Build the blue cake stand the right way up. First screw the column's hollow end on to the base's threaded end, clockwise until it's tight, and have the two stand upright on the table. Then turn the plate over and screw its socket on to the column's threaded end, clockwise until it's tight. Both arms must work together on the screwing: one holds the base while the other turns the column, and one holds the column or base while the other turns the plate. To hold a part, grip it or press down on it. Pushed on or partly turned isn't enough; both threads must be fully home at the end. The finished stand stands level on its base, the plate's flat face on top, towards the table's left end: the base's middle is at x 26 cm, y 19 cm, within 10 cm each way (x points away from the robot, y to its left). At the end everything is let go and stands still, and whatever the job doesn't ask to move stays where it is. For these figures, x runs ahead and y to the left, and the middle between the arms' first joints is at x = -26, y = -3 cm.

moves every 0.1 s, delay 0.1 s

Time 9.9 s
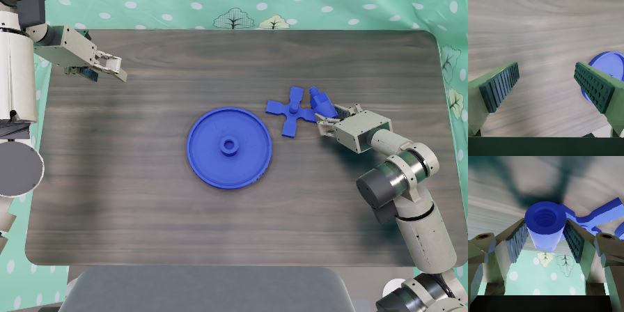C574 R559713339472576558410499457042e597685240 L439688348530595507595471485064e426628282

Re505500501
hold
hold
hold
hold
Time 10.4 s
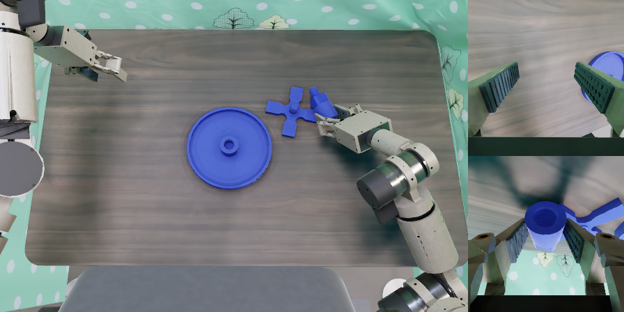C574 R559713339472576558410499457042e598685241 L439688348530595507595471485064e426628282

R500495499
R499491498
R498481496
R497472494
R496464491500496503490
R495460488499492504490
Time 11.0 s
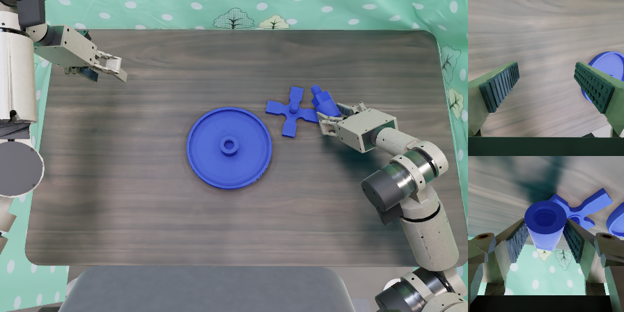C574 R558704336471577557410498456042e597684244 L439688348530595507595471485064e426628282

R495456486499486506490
R493453483498481508490
R488462479501482513490
R482472475504484517490
R473490468507486521490
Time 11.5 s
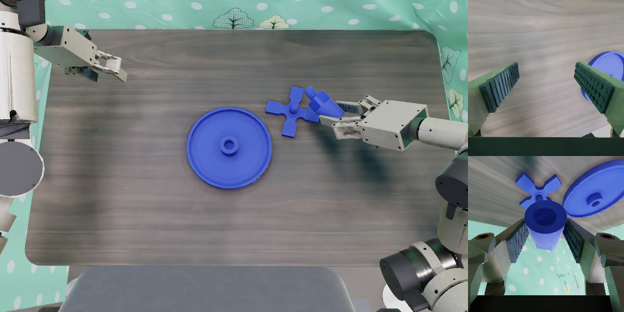C574 R552683325443569543429484432042e599680251 L439688348530595507595471485064e426628282

R466502464510487525490
R464509460509487526490
R463510460509487527490
R463510460508488528490
R464510461508488528490e495504457
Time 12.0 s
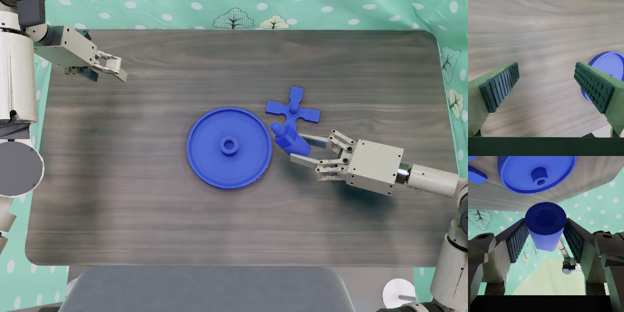C574 R533684306409524532461473412042e595690224 L439688348530595507595471485064e426628282

R470509467507490523490e500502475
R476508473506492518490
R486504484503495511490
R495501494501498505490
R498500498
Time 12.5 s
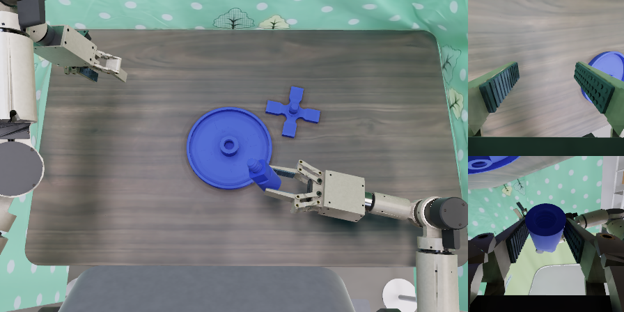C574 R520687292402489519484474405042e593691213 L439688348530595507595471485064e426628282

Re506501499
Re506501499
hold
hold
hold
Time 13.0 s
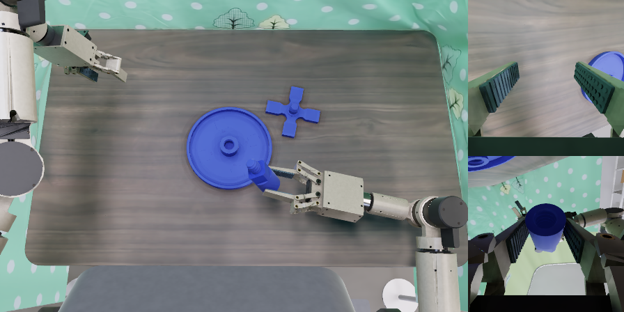C574 R520687292402488518485474405042e594691213 L439688348530595507595471485064e426628282

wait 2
L501502499499499500500e501501499
L505505495497498499500e500500500
L511509490494497498500e500498500
L518513485491497498500e498495501
L524514481488497498500e497493502
L529513477487497498500e495492503
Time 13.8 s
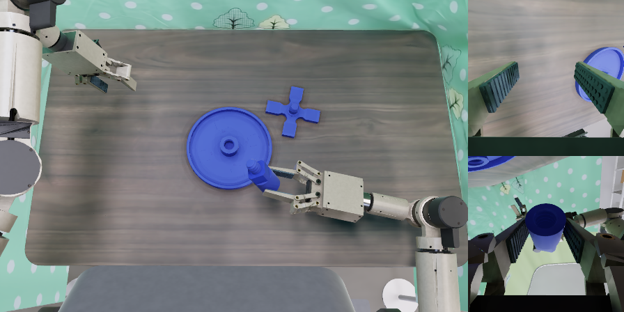C574 R520687292402488518485474405042e594691213 L445693343532595498595468494064e426627283

L534511474487498498500e496493502
L540508471487499498500e496492502
L543502469489499498500e497492502
L546496467490501498500e499493501
L550490466492502498500e493491503
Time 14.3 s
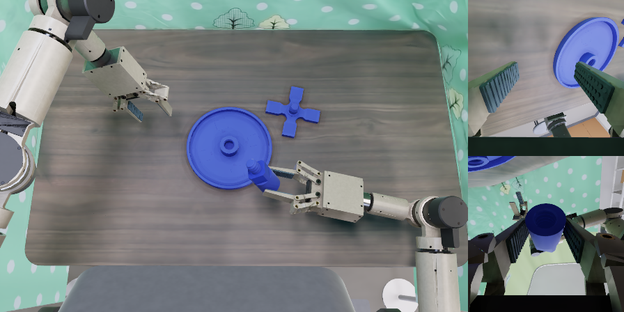C574 R520687292402488518485474405042e594691213 L465697327535591478594465505064e425623283

L549482468494502497500e494492503
L551477467496503496500e487492505
L547473470499503496500e475492510
L544469473501502495500e456494519
L540465477503502494500e431491532
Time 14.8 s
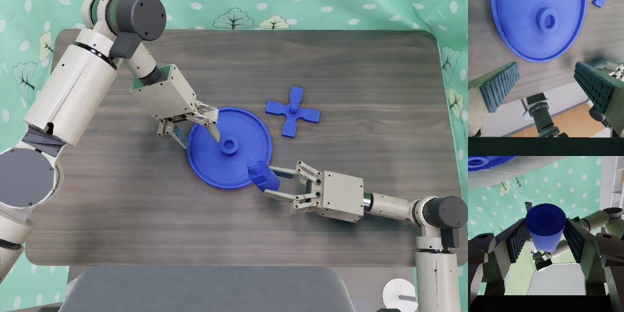C574 R520687292402488518485474405042e594691213 L491686310540586468591459505064e436620278

L536464478503502494500e413484544
L529466479504500493500e407490547
L525468478506499492500e410507544
L516477483507497492500e415521541
L518467490509498488500e436524528
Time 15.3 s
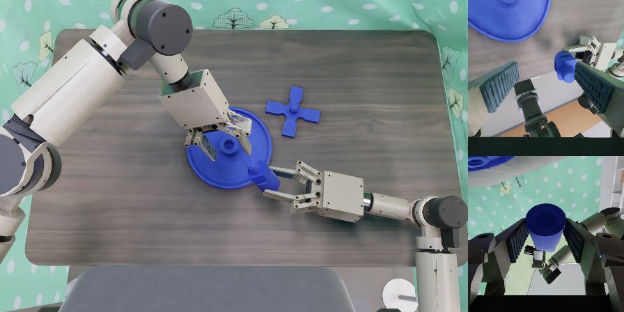C574 R520687292402488518485474405042e594691213 L504675299540584464591458502064e432612280

L518464501509498487500e466516513
L504489500502500496500
hold
hold
hold
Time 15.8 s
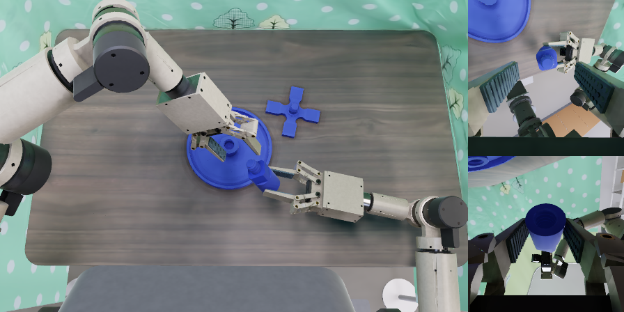C574 R520687292402488518485474405042e594691213 L508667298550582471585448501064e418617286

hold
L503504498
L505508497
L510517494
L515525491
L517528490500500502500
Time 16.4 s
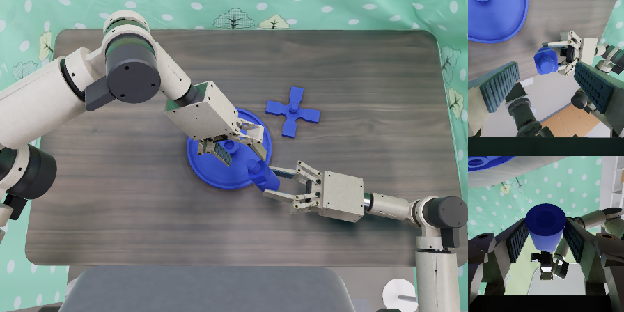C574 R520687292402488518485474405042e594691213 L512672297550582471585448500064e420620285

L517528490e517506493
L514522491
L509516494
L505508497500501500460
L501503499500501500460
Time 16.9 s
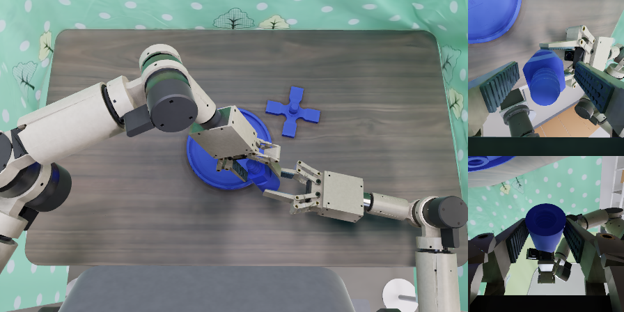C574 R520687292402488518485474405042e594691213 L519683292549582471586449500059e426624283

L500500500500500500460
L501500500500500500460
L501500500500500500460
L500500499500500500460
hold
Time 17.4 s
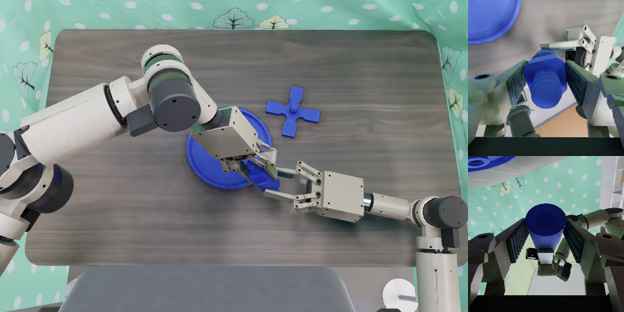C574 R520687292402488518485474405042e594691213 L519684292548583471586449499042e427624282

hold
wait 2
R500500501500500500519
R500500501500500500519
R500500500500500500517
R500500500500500500505
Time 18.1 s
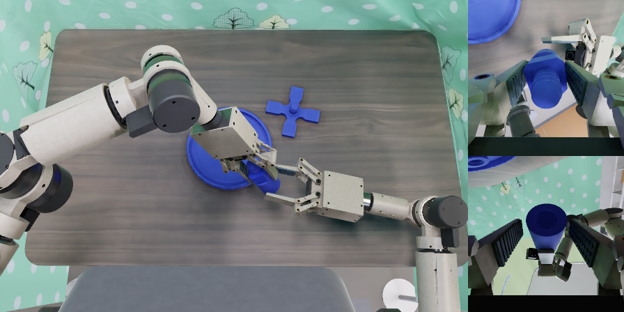C574 R520687292402488518485474404058e594691213 L519684292548583471586449499042e426624282

hold
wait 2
R506501499
R512502498
R522503500499502496500
R530504503498503493500 L500500501
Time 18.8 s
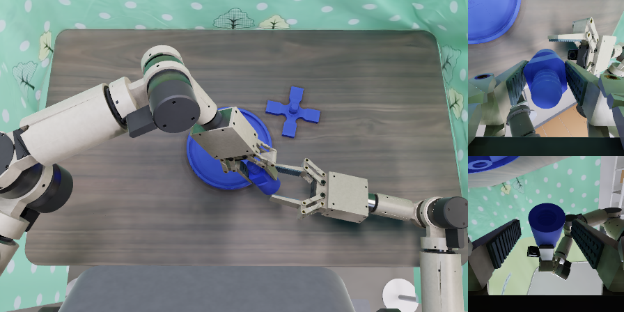C574 R524687291402489519484474405060e596691214 L519684292548583471586449499042e426624283

R526506515496507483500 L491504501503503504490
R520507527494510474500 L482508502506507507490
R516505533494512469500 L470512504510512510490
R514504538494513466500 L461515504513515513490e493485504
R513506541497513471490 L458517505514515514490e492484505
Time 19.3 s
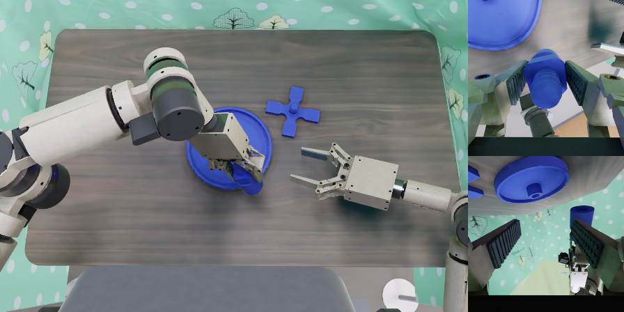C574 R536692304412534534457476413060e603691218 L509688293534591475590461482042e426622283

R514510545499514477490 L456518507514515514490
R515518549502514485485 L457517506514516515490
R516523552506514491491 L457517506514516515490
R513523541505511494494 L457517506514516514490
R509518530504508496500 L457516505513516514490
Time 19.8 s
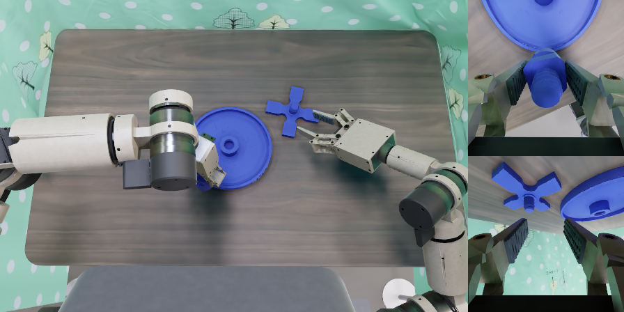C574 R545700329440558555430496428044e600689231 L486698296503600496586495449042e422617285

R506510516503505498500 L459516505513515514490
R501504504 L461515505513515514490
Re505500502 L471511504509511510490
Re506500502 L482507503506506506490
L491503502503502503490
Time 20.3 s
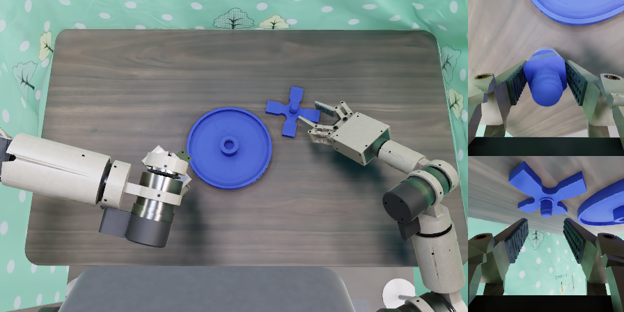C574 R547704335445557561426500433044e599689231 L467705298483597519568526431042e419616286

L498501501
L500500500
hold
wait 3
R498503502
R496507505
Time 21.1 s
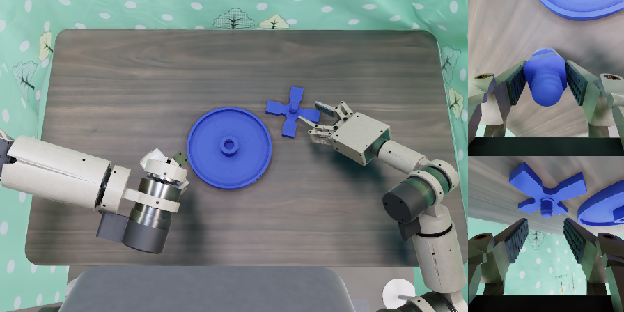C574 R546704336445557561426500433044e599689231 L466705298481596521567528431042e418616286

R491514509
R487519513
R487519512
R488517511499499500500
R493511507e502498507
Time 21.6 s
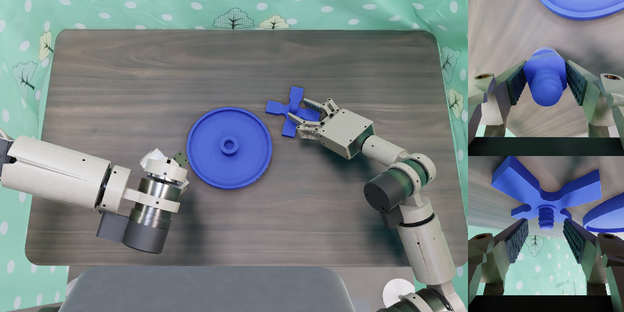C574 R541713341444557560426500432043e597688233 L466705298481596521567528431042e418616286

R497505503
R499503501500500500460
R500501500500500500460
R500500500500500500468
R500500500500500500480
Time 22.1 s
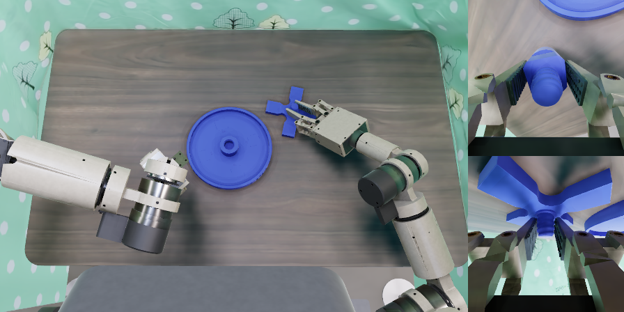C574 R540715343444557560427499432021e597687235 L466705298481596521567528431042e418616286

R500500500500500500480
R500500500500500500480
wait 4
R500496500
R500492500
R499485497500499500490
R498481493
R492485477501495500490
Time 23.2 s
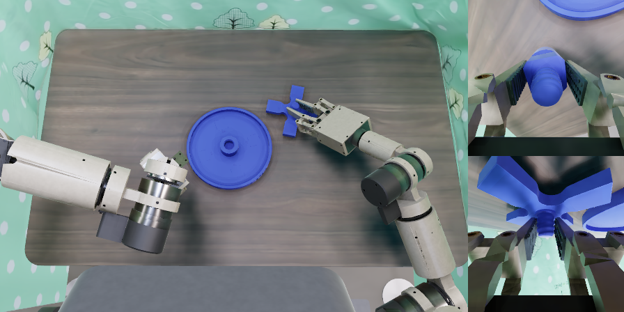C574 R539710342444558559427499431021e597687234 L466705298481596521567528431042e418616286

R486490462501492500490
R483496450500490500490
R480500442500488500490
R479501440499487500490
R479501440499487500490
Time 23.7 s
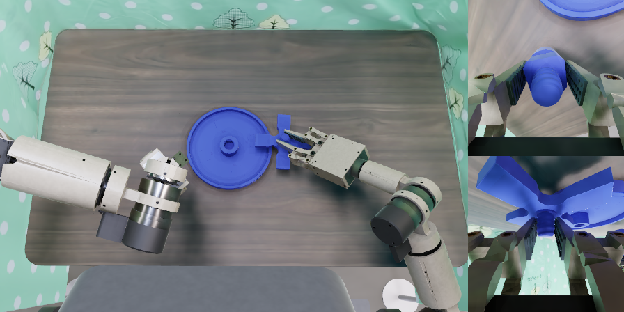C574 R531706317434557549441500420021e598690224 L466705298481596521567528431042e418616286

R472501447500488500490
R464501453500488500490
R454500462500487500490
R446500468500487500490
R443499471500488500490
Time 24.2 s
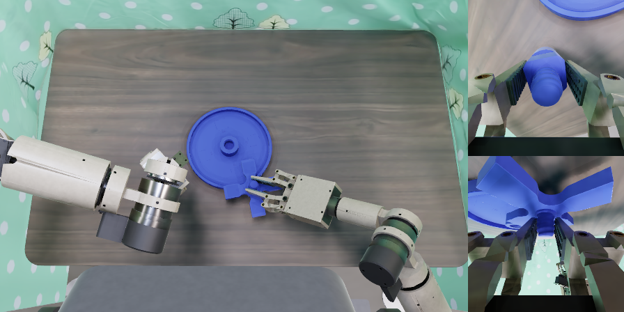C574 R511707292424558531462500408021e595690215 L466705298481596521567528431042e418616286

R442499472500488500490
R449500476500489500490
R456501479500490500490e491496518
R473506487500494500490e503499516
R489511494500497500490
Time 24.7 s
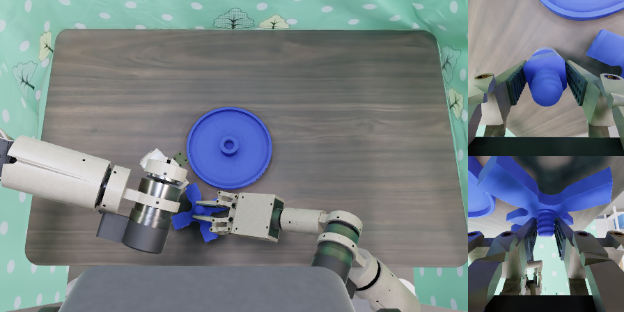C574 R484707280420557516480499402021e585687221 L466705298481596521567528431042e418616286

R496514497
R499515500
R501512500e511502505
R501508499e512502507
R501505500
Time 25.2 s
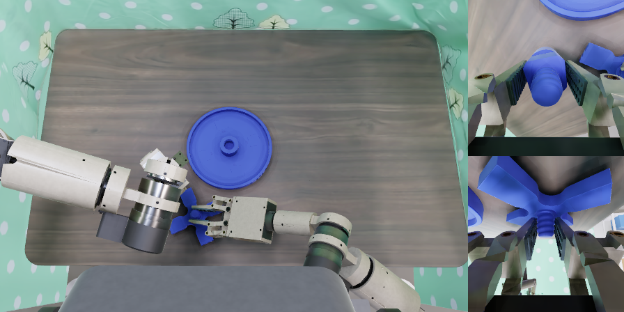C574 R482714278419557514482499402021e589688222 L466705298481596521567528431042e418616286

hold
hold
hold
R500500500500500500514
R500500500500500500514
R500500500500500500513
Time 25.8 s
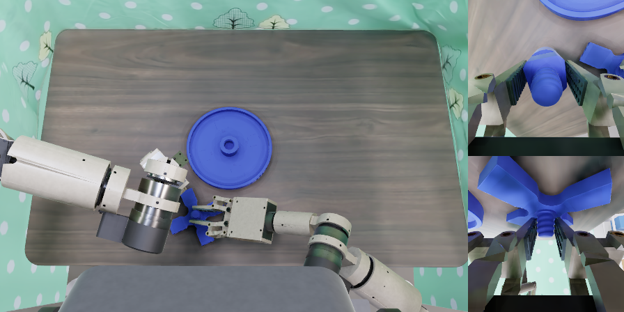C574 R482714279419557514482499402026e590688223 L466705298481596521567528431042e419616286

hold
hold
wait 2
R504497499 L501499499
R508494499 L502498498499500499490
R514492500500500499485 L510493490496500496490
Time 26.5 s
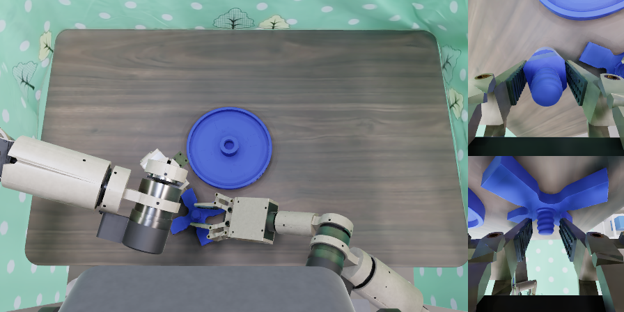C574 R484713278419557514482499402034e591688223 L466705298481596520567528431042e419616286

R519491501500500499485 L516488482493501495490
R517496506500500499476 L522488476491501493490
R514502511500500498486 L526489472491500492490
R512506512500500497487e510499514 L524495472492500493490
R510508511500500497500e509499513 L523501473492500493490
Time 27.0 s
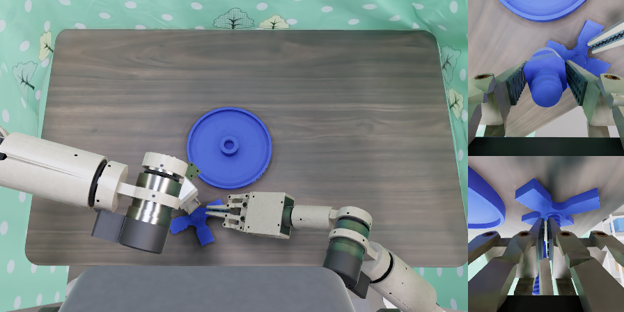C574 R492712281421560514482499402002e595688226 L476700286493600506569510428042e419615286

R506506507 L518503480494500495490
R502503504 L512503486496500496490
R501502502 L506502492
L502501498
hold
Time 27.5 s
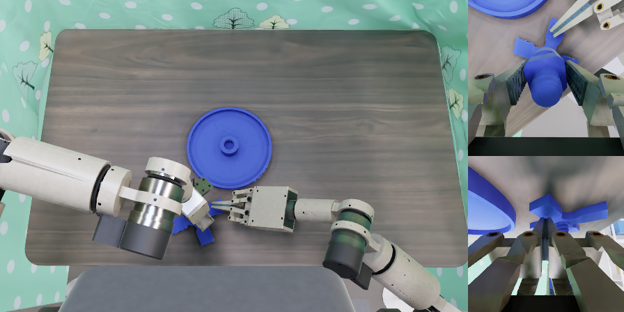C574 R494714284422561514483500402000e597688229 L483701278500600498569499428042e420618286

hold
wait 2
L500500499500500500504
hold
R500501500 L500503499
R500502500 L500506498
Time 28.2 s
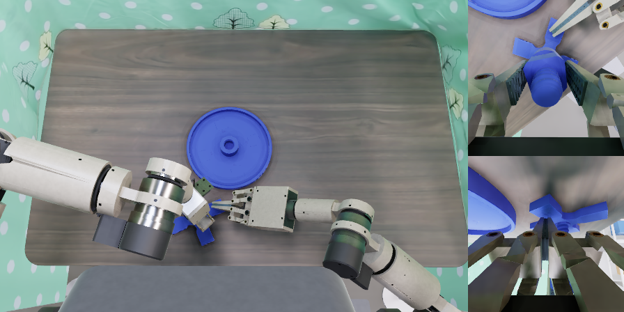C574 R494714284422561514483500402000e597688229 L483701278500600498569499428042e420619286

L499509499
R500501499 L499510500
L500507499
L500505499
L500503500
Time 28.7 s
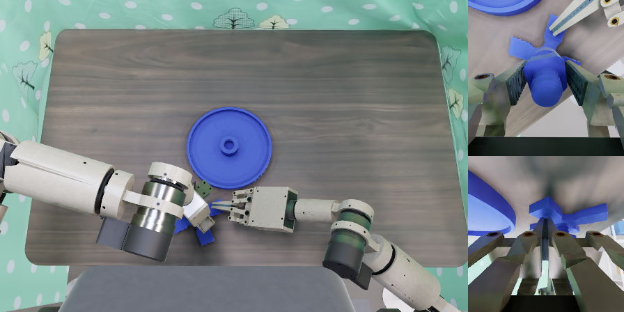C574 R494715284422561514482500402000e597688228 L483705278500600498569499428042e420621285

hold
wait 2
R500502500
R500504500 L500502500
R500505500 L500502500500497500514
R500504500 L500500500500494500511
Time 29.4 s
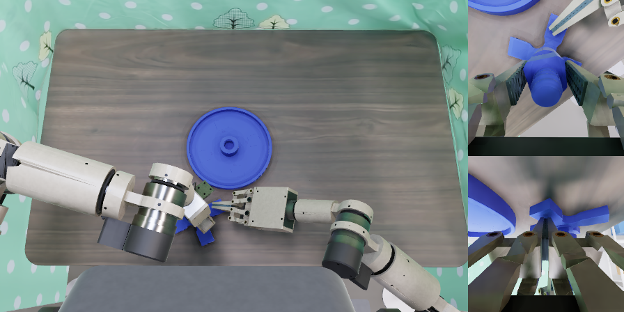C574 R494716284422561514482500402000e598688228 L483706278500600498570499429043e420621285

R501503500 L500501500501477501508
R501502500 L500502500502461501500
L500502500501457500500
L500503501500457500500
L500503501500457500500
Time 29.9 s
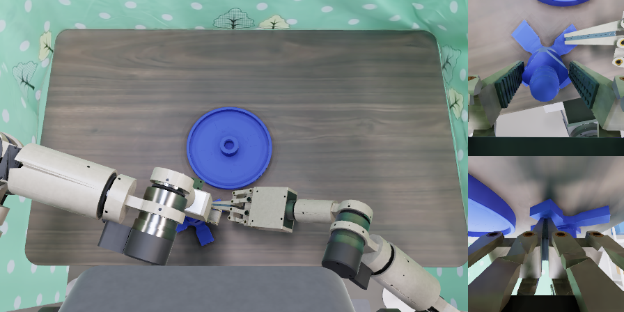C574 R494716284422561514482500402000e598688228 L483707278500600500598500480053e420622285

L501502500500457500500
L500501500500458500500
L500500500500457500500
L500500500500476500483
L500500500500496500483
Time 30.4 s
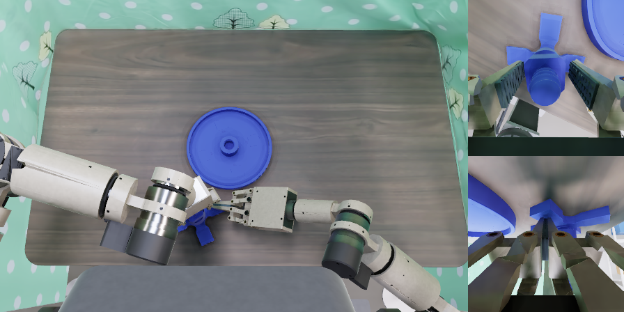C574 R494716284422561514482500402000e598688228 L483708278500600500584500554050e421623285

L500500500500500500488
L500500500500500500493
L500500500500500500493
L501500500500500500493
hold
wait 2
